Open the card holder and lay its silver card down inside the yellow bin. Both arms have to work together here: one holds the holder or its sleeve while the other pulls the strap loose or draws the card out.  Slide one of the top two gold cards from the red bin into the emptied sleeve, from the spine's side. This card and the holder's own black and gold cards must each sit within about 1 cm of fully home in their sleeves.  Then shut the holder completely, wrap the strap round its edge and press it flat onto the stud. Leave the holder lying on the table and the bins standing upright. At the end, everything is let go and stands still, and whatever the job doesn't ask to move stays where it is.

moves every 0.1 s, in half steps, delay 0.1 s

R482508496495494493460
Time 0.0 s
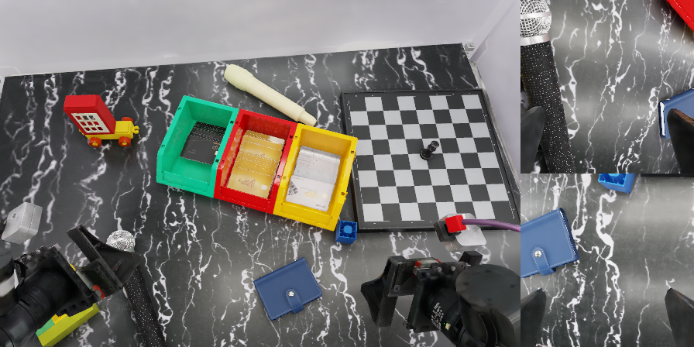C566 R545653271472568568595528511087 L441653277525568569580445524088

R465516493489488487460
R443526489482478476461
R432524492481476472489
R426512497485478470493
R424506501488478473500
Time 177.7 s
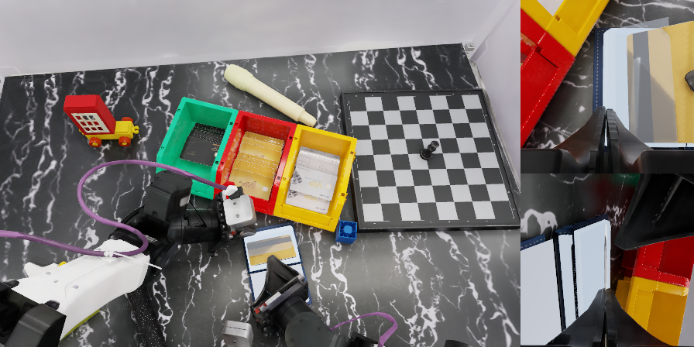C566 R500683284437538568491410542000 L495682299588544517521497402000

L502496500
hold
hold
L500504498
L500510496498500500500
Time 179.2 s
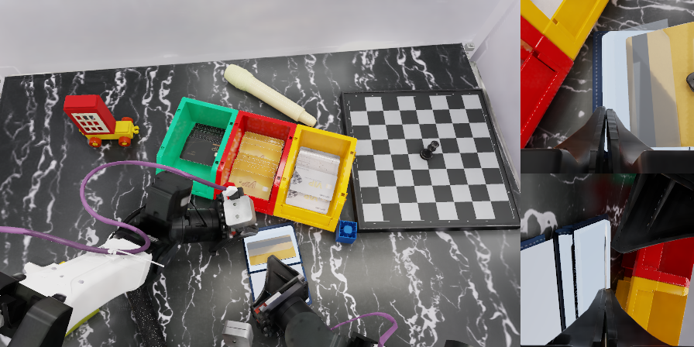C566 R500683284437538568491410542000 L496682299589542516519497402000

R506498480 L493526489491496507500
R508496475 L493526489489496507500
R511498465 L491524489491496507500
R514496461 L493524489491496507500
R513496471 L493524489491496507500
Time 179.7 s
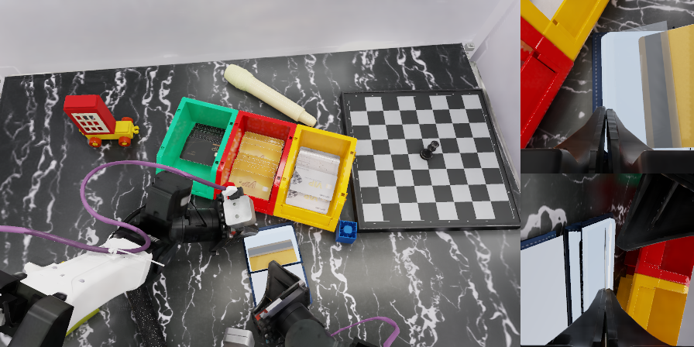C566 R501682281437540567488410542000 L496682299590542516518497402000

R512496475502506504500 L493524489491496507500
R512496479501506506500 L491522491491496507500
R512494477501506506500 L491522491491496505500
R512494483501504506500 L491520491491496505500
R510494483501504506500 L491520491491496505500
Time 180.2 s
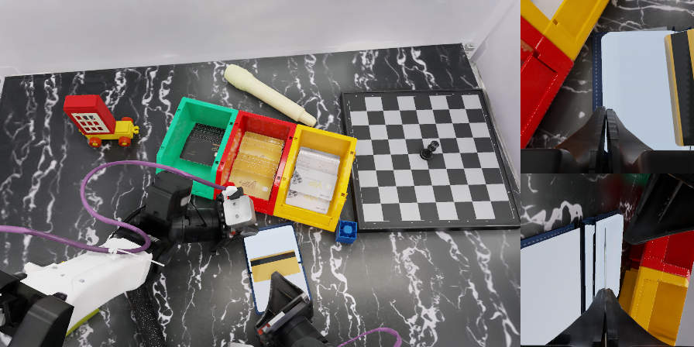C566 R502682276438540567488410542000 L496682299590542516518497402000

R509492485501504506500 L491520491491498505500
R510490481501504506500 L493520491491498505500
R510490483499504506500 L493520491493498505500
R505484492501504508500 L495518491493498505500
R504484498503506510500 L493518491493498505500
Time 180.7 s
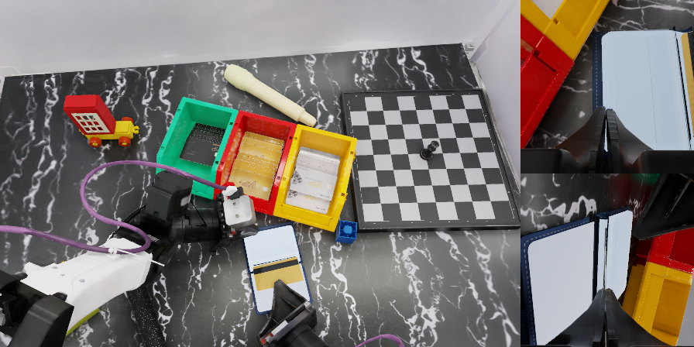C566 R504683273438542566486411543000 L496683299589542516519497402000

R502484500503506510500 L493518491493498505500
R500484502505506511500 L493518491493498505500
R498482502505504511500 L495516491494498503500
R498482502505504511500 L493516491494498503500
R498484502503502510500 L493516491494498503500
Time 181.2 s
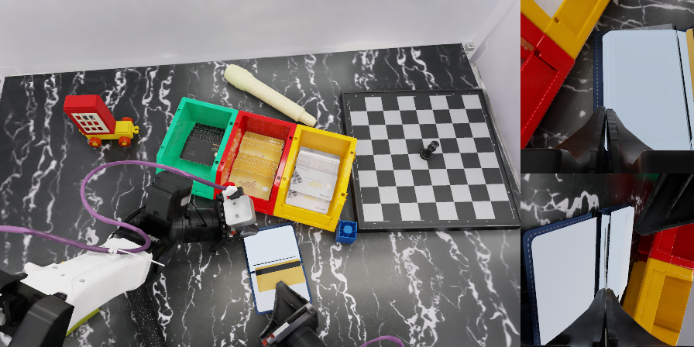C566 R505683272439542567486411543000 L496683299589542516519497402000

R496486502503502508500 L495516491494498503500
R494490501501500506500 L495516489494498503500
R496492502 L495514489494500503500
R496496500 L495514491494498503500
L495514491494498503500
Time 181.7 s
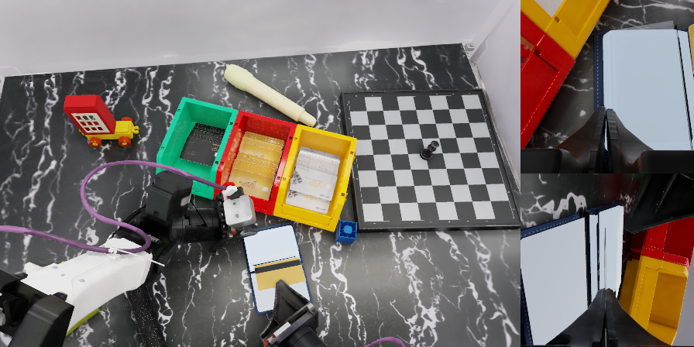C566 R504681273438538569490410542000 L496683299589542516519497402000

L495514491494498503500
R497504506 L493516491494498503500
R499508510500496500500 L495514491494498503500
R499510516 L495514491494498503500
R494512520 L495516491494500503500
R498518524502496496500 L495514491494500503500
R496518524503494494500 L495514491494500503500
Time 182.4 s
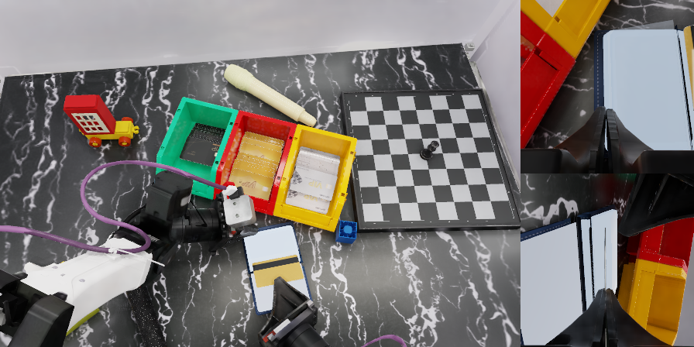C566 R504681274437536568493409542000 L496683299589542516519497402000

R492516525505494494500 L495514491494500503500
R489510527504494496500 L495514489494500503500
R485508529506496499500 L495514489494500503500
R483504531506496499500 L495514489494500503500
R479502530506494499500 L495514489494500503500
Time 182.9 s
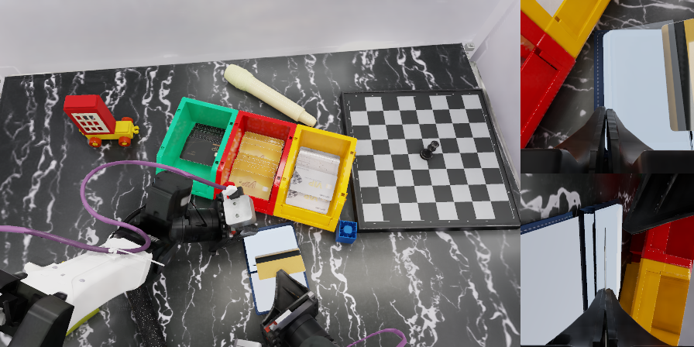C566 R504683278437536569492409541000 L496683299589542516519497402000

R481502528504494498500 L495514489494500503500
R481504526504494498500 L495514489494500503500
R482504524504494498500 L495514489494500503500
R481504526504496498500 L495514489494500503500
R483504527 L495514489494500503500
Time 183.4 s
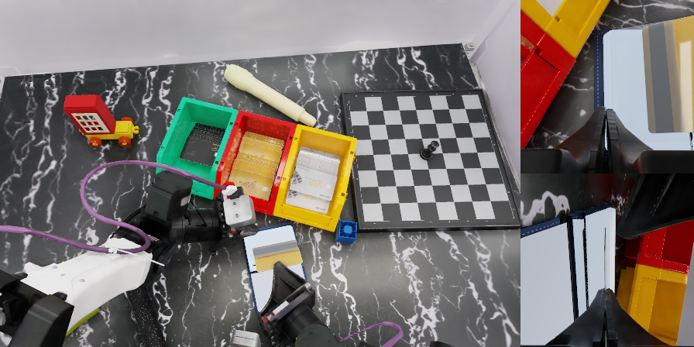C566 R503683282437535569492408539000 L496683299589542516519497402000

R484504521 L495514489494500503500
R487504515 L495514489494500503500
R487504511 L495514489494500503500
R489504511 L495514491494500503500
R489504511 L495514491494500503500
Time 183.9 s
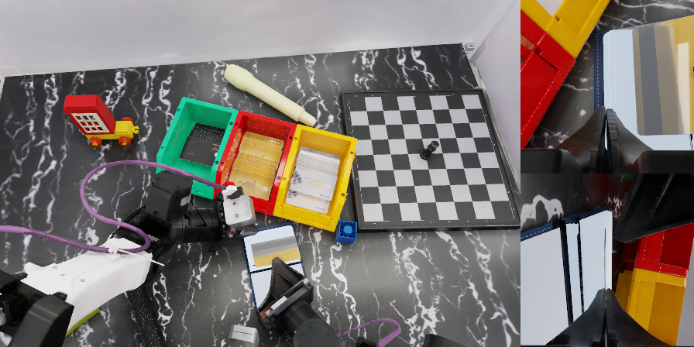C566 R503683283437534569492408539000 L496683299589542516519497402000

R489504511 L495514489494500503500
R491504509 L497514490494500503500
R493502505 L497514490494500503500
L495514491494500503500
L495514491494498503500
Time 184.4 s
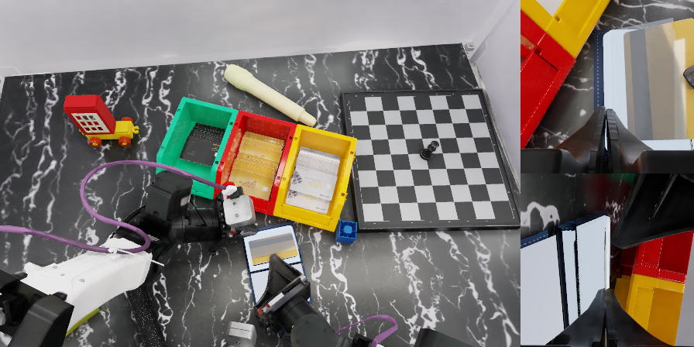C566 R501684285436534569491408538000 L496683299589542516519497402000

L495514491494498503500
L495514491494500503500
L495514491494500503500
L495514491494500503500
L497514490494500503500
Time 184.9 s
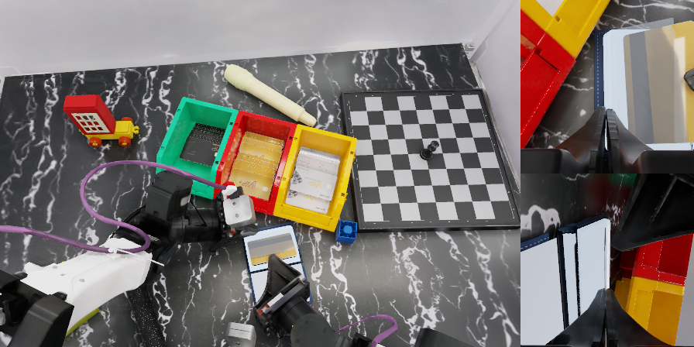C566 R501684285436534568491408538000 L496683299589542516519497402000

L495514489494500503500
R502502504 L495514491494500503500
R501502506 L495514491494498503500
R501502506 L495514491494500503500
R500502504 L495514489494500503500
R502502504 L495514491496500504500
R502502504 L495514489494500503500
R502502504 L495514489494500503500
R502502504 L495514491494500503500
R500502504 L495514489494500503500
R500502504 L495514489494500503500
R502502504 L497514490494500503500
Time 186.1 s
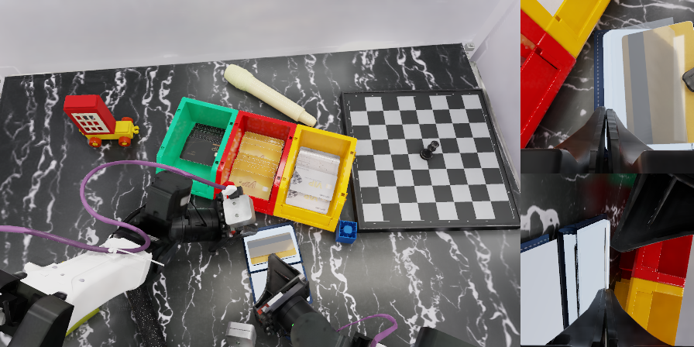C566 R501684285435534568490408537000 L496683299589542516519497402000

L495514489494500503500
L495514489494500503500
L495514491494500503500
L495514489494500503500
L495514489494500503500
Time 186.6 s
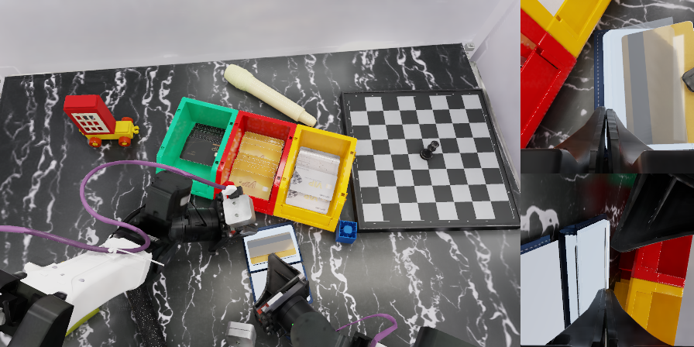C566 R501684285435534568490408537000 L496683299589542516520497402000

L495514489494500503500
L495514489494500503500
L495514489494500503500
R502502502500500500514 L495514489494500503500
R502502502500500500512 L495514489494500503500
R502502502500500500510 L495514489494500503500
L495516489494500503500
L495516489494500503500
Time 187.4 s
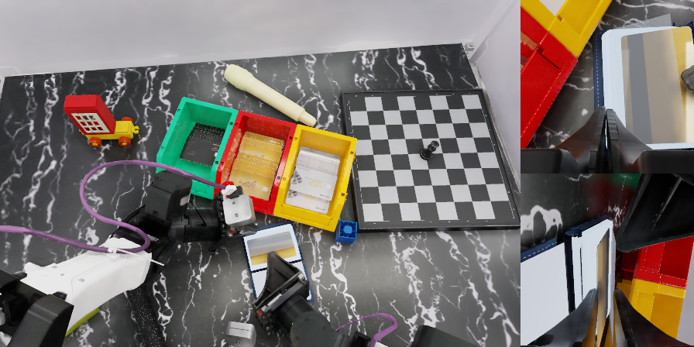C566 R501684285435535568490408537013 L496683299589542517520497402000

L495516489494500503500
L497514490494500503500
L495514489494500503500
R505498492 L495514489494500503500
R508500483 L497514490494500503500
R511500473 L495514489494500503500
R513500465498502502500 L495514489494500503500
R518500461482504498500 L495514489494500503500
R518500456466504495500 L495514489494500503500
R516496455452502494500 L495516489494500503500
